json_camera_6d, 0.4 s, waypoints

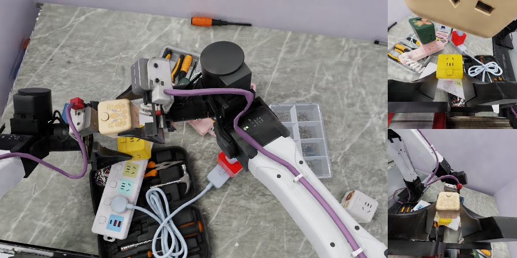R -120 -23 512, -99 12 6, -11 -98 16, 58. L -150 31 670, 96 -2 27, 14 89 -44, 60. Camera 787, 0 -30 -95
{"right": {"position": [-0.120, -0.023, 0.512], "rotation": [-0.078, -0.154, -0.985, -0.107, -0.981, 0.162], "gripper": 0.058}, "left": {"position": [-0.150, 0.031, 0.670], "rotation": [0.230, -0.461, -0.857, 0.136, 0.888, -0.440], "gripper": 0.060}}

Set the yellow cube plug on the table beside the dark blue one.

{"right": {"position": [-0.049, -0.050, 0.510], "rotation": [-0.173, -0.204, -0.964, 0.005, -0.979, 0.206], "gripper": 0.044}, "left": {"position": [-0.198, 0.015, 0.664], "rotation": [0.292, -0.519, -0.803, 0.212, 0.854, -0.475], "gripper": 0.044}}
